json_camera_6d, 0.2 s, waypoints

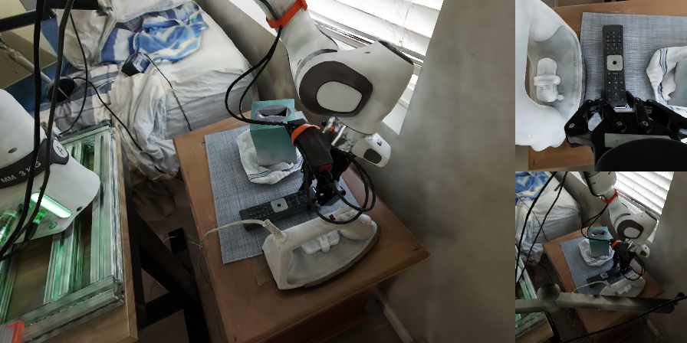R 120 62 629, -29 72 63, -28 -69 66, 51. Camera 542, -14 -66 -74
{"arm": {"position": [0.120, 0.062, 0.629], "rotation": [-0.915, -0.017, -0.404, -0.281, -0.692, 0.665], "gripper": 0.051}}

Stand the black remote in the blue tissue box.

{"arm": {"position": [0.110, 0.023, 0.586], "rotation": [-0.917, 0.066, -0.394, -0.330, -0.680, 0.655], "gripper": 0.011}}
